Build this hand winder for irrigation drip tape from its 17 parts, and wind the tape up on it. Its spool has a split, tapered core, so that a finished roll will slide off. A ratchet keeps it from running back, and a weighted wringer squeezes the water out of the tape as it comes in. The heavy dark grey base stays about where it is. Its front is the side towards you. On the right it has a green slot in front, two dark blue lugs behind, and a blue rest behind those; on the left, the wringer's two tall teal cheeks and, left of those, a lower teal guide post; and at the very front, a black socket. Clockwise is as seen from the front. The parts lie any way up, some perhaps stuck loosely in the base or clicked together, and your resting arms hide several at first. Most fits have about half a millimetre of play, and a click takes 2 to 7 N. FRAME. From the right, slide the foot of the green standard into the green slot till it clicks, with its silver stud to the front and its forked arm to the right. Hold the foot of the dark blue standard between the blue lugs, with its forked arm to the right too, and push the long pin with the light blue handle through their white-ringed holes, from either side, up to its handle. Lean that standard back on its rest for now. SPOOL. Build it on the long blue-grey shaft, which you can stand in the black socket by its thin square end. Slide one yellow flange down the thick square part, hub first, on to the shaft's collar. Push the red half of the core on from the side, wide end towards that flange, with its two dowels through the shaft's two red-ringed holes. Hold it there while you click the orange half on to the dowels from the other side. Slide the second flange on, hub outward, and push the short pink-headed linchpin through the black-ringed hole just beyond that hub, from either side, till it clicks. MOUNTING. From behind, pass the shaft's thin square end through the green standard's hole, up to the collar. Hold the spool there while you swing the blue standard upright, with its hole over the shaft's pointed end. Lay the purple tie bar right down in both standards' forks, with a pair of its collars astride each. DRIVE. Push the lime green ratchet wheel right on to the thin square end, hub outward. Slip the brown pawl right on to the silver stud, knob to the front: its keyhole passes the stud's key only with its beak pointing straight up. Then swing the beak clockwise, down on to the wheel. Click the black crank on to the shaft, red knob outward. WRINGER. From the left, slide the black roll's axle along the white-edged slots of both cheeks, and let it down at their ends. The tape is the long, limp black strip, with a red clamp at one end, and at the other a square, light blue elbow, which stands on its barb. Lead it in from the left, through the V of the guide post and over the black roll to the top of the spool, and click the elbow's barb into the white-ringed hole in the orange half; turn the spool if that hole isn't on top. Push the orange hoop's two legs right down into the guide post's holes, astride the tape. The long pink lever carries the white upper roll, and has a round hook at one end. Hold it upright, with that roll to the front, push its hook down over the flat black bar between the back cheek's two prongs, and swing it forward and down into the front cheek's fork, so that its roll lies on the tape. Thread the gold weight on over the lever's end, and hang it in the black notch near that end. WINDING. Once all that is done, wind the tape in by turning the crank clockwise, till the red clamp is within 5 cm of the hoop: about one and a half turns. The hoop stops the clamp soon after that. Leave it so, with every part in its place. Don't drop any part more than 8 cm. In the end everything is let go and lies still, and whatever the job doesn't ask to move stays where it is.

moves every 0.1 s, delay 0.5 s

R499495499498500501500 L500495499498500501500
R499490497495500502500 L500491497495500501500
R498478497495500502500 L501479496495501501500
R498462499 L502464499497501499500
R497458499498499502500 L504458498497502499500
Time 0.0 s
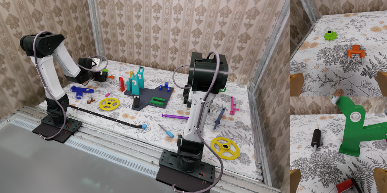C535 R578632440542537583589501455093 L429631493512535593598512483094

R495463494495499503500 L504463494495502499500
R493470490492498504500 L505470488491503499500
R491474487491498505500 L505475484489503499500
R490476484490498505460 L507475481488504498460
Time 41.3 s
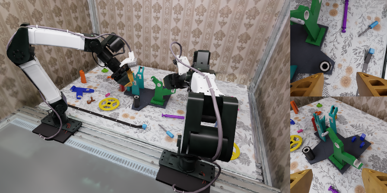C535 R535602420461545580591504541063 L488607423567574491494493400041

R500487488501489501500 L529513475499523493500
R501489490501491501500 L526508478499520493500
R502490491501492501500 L527511476499521494500
R500491489501493502500 L526512474498523495500
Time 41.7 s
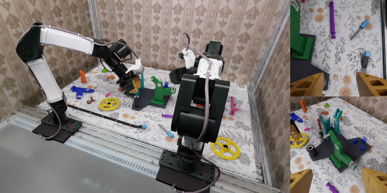C535 R540595420453546576586504551063 L495614418565573480476494403041

R500493491501495502500 L523508478498519495500
R500493491502496502500 L523513475498521495500
R501494492502497501500 L524515473497523495500
R502495493 L522510477497520495500
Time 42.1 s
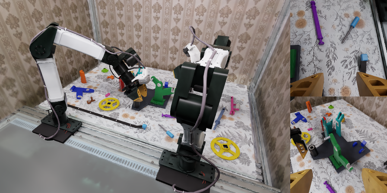C535 R542591420448546572582502557063 L501621413560573468460494409041

R500496494 L523515475497521496500
R499497493 L522516474497522496500
R498497493500499503500 L519513477497519497500
R498497493500499503500 L515515477497518498500
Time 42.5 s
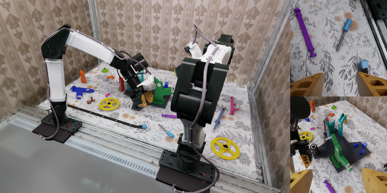C535 R542590419446545570579501561063 L508626408555572459445495417041

R499497494 L511514479497516499500
R499497495 L514513480497514498500
R499497496 L507512483496511500500
R498498497 L502513483495509502500
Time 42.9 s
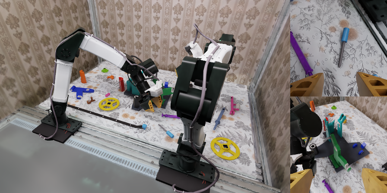C535 R543589419446545571579500561063 L518631403551570450431500428041

R499499498 L501512484495508502500
L502512484495507502500
L500513484495506503500
L500512486495506503500
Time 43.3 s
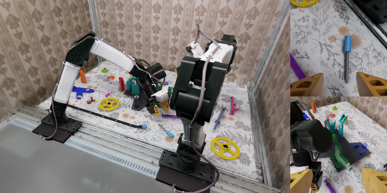C535 R543589418444544570579502562063 L524634400548569446423504437041

L500511487495505503500
L499511487495505503500
L497512485495505504500
L497511486495505504500
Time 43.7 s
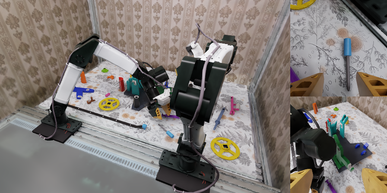C535 R543589418443544570578502562063 L526637398546569444420505440041

L497508488495505503500
L496506491495504503500
L495506492495504503500
L495506492495503503500
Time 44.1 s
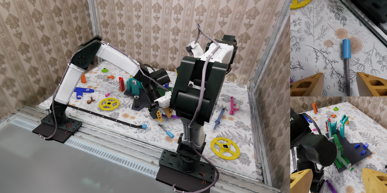C535 R543589418443544570578502562063 L527639396544569443419504442041

L495506492495503503500
L495506493496503503500
L496504495497502503500
L497501496
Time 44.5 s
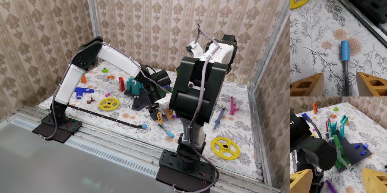C535 R543588417444544570578502562063 L527640395543569443418504443041

L498500498
hold
hold
hold
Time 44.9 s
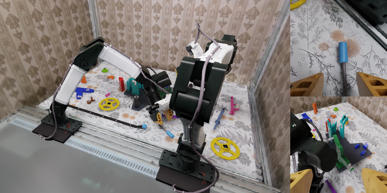C535 R543588417444544570578502562063 L527641394542568440417501444041

hold
L503502499501500499500
L505504499
L506506498502500498500
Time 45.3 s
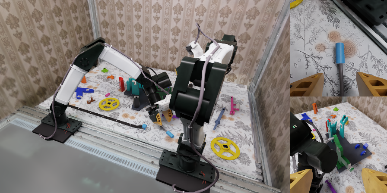C535 R543588417444544570578502562063 L526641393540568438417499445041

L505506499
L506506499502499498500
L507507499502499497500
L508508499502499497500
L508509499502499497500
L509509498502499497500
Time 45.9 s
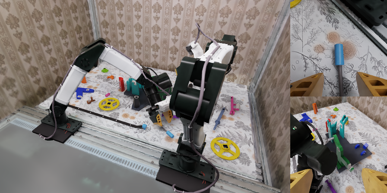C535 R543588417444544570578502562063 L527642392539568438416499446041

L509507499502498497500
L509507499502498497500
L510508499502498498500
L509508500502497498500
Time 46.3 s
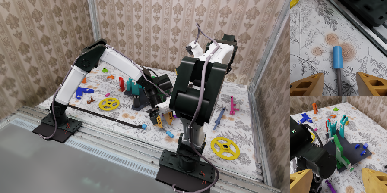C535 R543588417444544570578502562063 L527643390539568437415499447041

L510509500502497498500
L511507500502496498500
L511507501502496498500
L511508501502496498500
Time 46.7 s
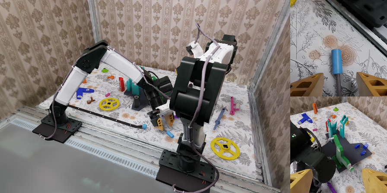C535 R543588417444544570578502562063 L528644388538567437415500448041

L511508501503496498500
L511508501503496498500
L510508501503496499500
L509509501503496499500
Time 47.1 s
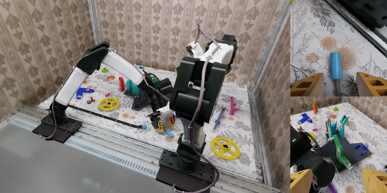C535 R543588417444544570578502562063 L529646387538567436414500449041

L509508503503496499500
L509506505503496499500
L509504506503496498500
L509503506503496498500
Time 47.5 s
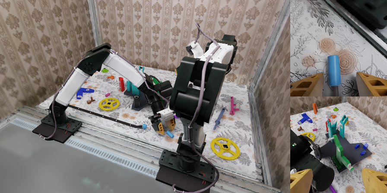C535 R543588417444544570578502562063 L529648385537567436414499449041

L508503506503496498500
L508503506503496498500
L507503506503496499500
L504503504502497499500
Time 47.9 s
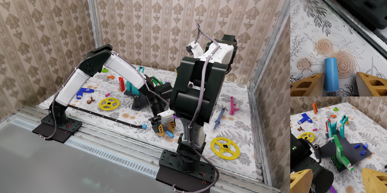C535 R543588417444544570578502562063 L529650384537567436414499450041

L502502503
L500502501
L498502500
L497502500
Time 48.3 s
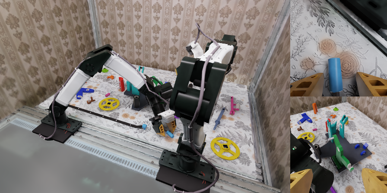C535 R543588417444544570578502562063 L530650384538568437414500448041

L496502500
L496502500
L496502500
L497502500
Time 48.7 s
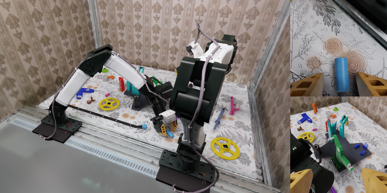C535 R543588417444544570578502562063 L532650385541568439416502446041

L498501500
hold
hold
hold
hold
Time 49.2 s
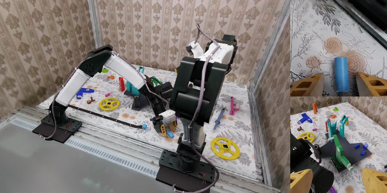C535 R543588417444544570578502562063 L532650385541568439416502446041

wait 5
L498500500500500501460
L498501500500500501460
L499500500500500501481
L499500500500500501486
L499500500500500501486
L499500500500500500486
hold
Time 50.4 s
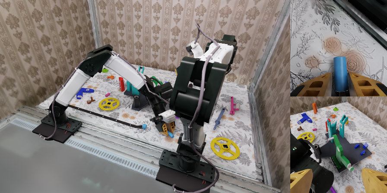C535 R543588417444544570578502562063 L531650385540568439416502446018

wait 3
R501499493498499502500
R501498486496498503500
R507492483497498504500
R509484483499498504500
R514483491501501506500
R516487497501503509500
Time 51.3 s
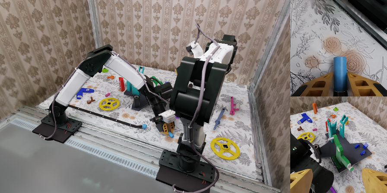C535 R543588417444544570579501562063 L531650385540568439416502446015

R509497506498504514500
R504503513496505517500
R499506517495506519477
R500511520493507521477
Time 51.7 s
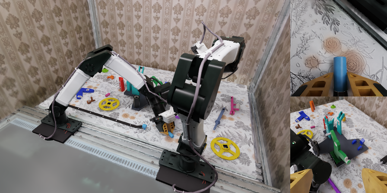C535 R549587414447546571581502559063 L531650385540568439416502446015

R499511522493507521487
R500509524494507520500
R500510524494507520500
R501510525494508520500
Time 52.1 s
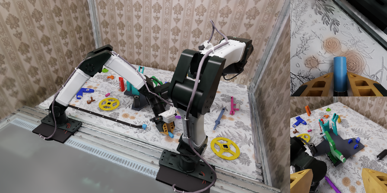C535 R553588415449543574584510553058 L531650385540568439416502446015

R501510525494508520500
R501509526494508519500
R501509526494508519500
R502510527494508519500
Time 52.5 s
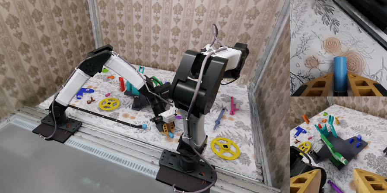C535 R553593420449540576586527543040 L531650385540568439416502446015

R503512527494509519500
R504513527494510519500
R504513528494510518500
R505512529493511518500
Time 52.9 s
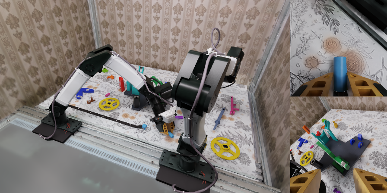C535 R553597425449536578583545533040 L531650385540568439416502446015

R505512530493511519500
R505514530493512520500
R505515531493512520500
R505515531493513521500
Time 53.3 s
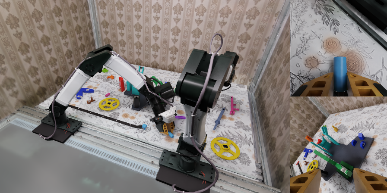C535 R553602431450533580575563522040 L531650385540568439416502446015

R506514532493513520500
R505513532493513520500
R505512531494512518500
R503512530495511517500
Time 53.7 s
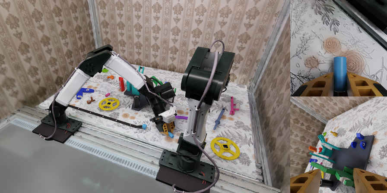C535 R554607438452531582563578508040 L531650385540568439416502446015

R500510529496509513500
R497509530497507511500
R495506526498505507500
R495503523500503504500
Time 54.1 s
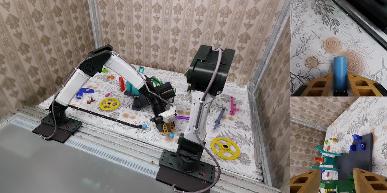C535 R555613446456530585545589493040 L531650385540568439416502446015

R498496519502502501500 L499496500
R500493516504501500500 L499492500
R501492514504501499500 L497484500500500502490
R500493513504501499500 L495476500500500503490
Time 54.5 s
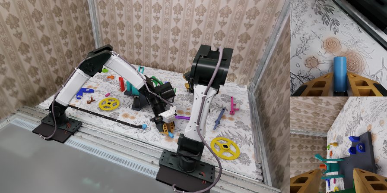C535 R554619452458531585530593481040 L531650385540568439416502446015

R500493512503501498500 L495461500500500503490
R500494512503500498500 L499446501
R500495510503500498500 L505435501
R501497506 L513425502501499493490
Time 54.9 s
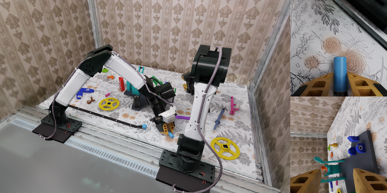C535 R553620454458531585527594479040 L531650385540568439416502446015

R500499502 L517421503501499490490
L517422504502498490490
L513435504502498491490
L515438511502496490490
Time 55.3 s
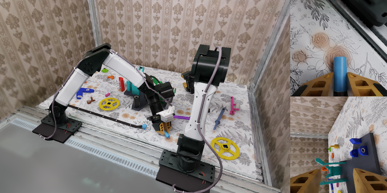C535 R553619456458530586527594481040 L526648385533571438416492447015

L518439518501493488490
L524434523501491485490
L522437523501492485490
L524437531502489483490
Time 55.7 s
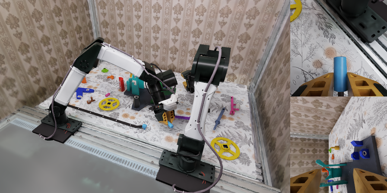C535 R553618457459529587528594482040 L530633385536570438416496446015

L524440536502488483490
L526440542501486482490
L526444536502488482490
L527440537502487481490
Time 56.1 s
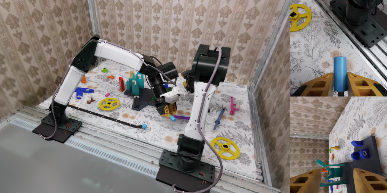C535 R553618457459529587528594482040 L532625388540569440417499444015

L527436538503487479490
L525437530503490480490
L526433536503489478490
L523438527503491480490
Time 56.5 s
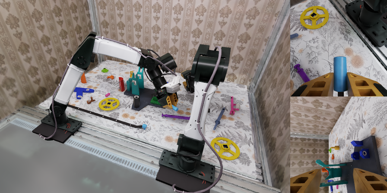C535 R553618457459529587528594482040 L534620397549567444423502436015

L522436533503489479490
L521431539504488478490
L519435533504490480490
L519433538504488479490
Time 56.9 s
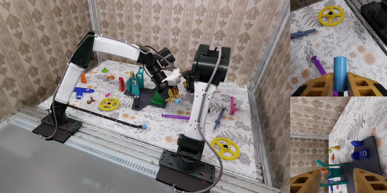C535 R553618457459529587528594482040 L537616405557565449430505429015

L518437528505491481490
L517432533505490479490
L515435527505492480490
L515429535505489479490
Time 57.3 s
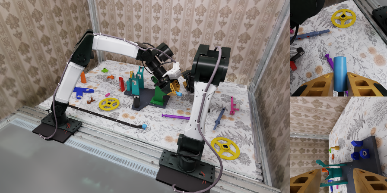C535 R553618457459529587528594482040 L539612413564561454437509423015

L514433528505491480490
L514429534505490479490
L513433527506492480490
L512435522506493481490
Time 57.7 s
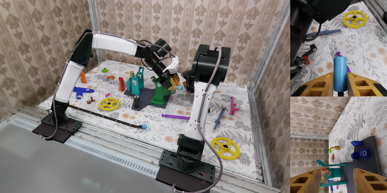C535 R553618457459529587528594482040 L541609420570559459443511419015

L511434530505491480490
L511432540504488479490
L510434538505489480490
L509434539505488480490
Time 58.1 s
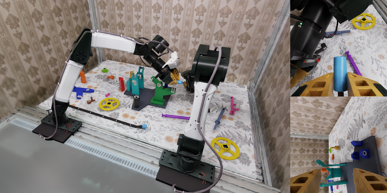C535 R553618457459529587528594482040 L541606426575556464449513415015

L509438541501487482490
L510441547496484483490
L509444542497486484490
L511455542494485487490
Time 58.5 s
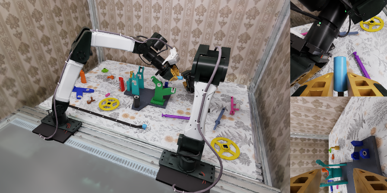C535 R553618457459529587528594482040 L542603433579553468455514412015

L514469538491485490490
L516482541488484491490
L517494546486483493490
L516507546487484493490
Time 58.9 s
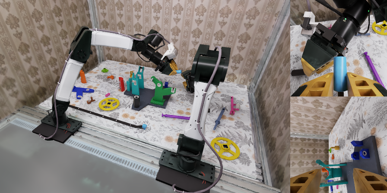C535 R553618457459529587528594482040 L542601443584549476467511406015

L516510542489486493490
L516503534493489491490
L514506524497492491490
L512509517500495491490
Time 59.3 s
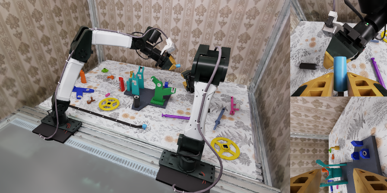C535 R553618457459529587528594482040 L542600451587546482480499402015

L510512514502497492490
L511505514503497492490
L510501513504497492490
L510497513504498491490
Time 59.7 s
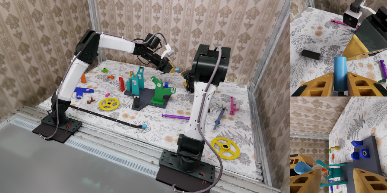C535 R553618457459529587528594482040 L543609460588546486493485401015

L509496513504498491490
L510496513504498492490
L509496512504498492490
L508495512504498493490
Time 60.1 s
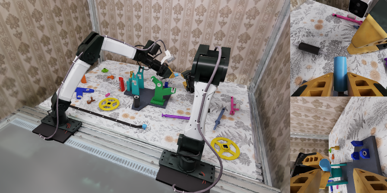C535 R553618457459529587528594482040 L543618461587547487495482402015

L507495511503498493490
L508495511503498493490
L508495511503498493490
L508492512503498493490
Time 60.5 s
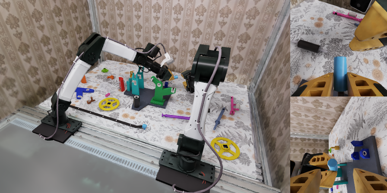C535 R553618457459529587528594482040 L543621461588546487495482402015

L509490512503498493490
L509488512504498493490
L509488512504498493490
L509487512504498493490
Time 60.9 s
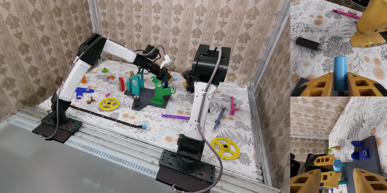C535 R553618457459529587528594482040 L542624460587547487495482402015

L508488512503498493490
L507488510503498494490
L506487507503499495490
L505488503502500497490
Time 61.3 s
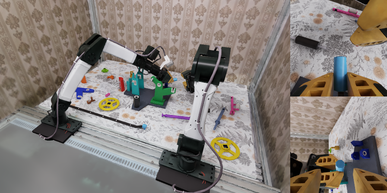C535 R553618457459529587528594482040 L542625460587547487495481402015

L504490502
L503494501
hold
L499503499
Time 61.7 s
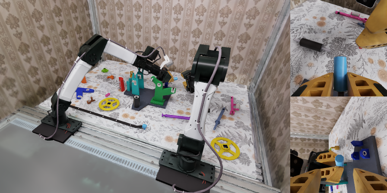C535 R553618457459529587528594482040 L543624463589544489496483402015

L499503499
L499503498
L499503498
L499503499
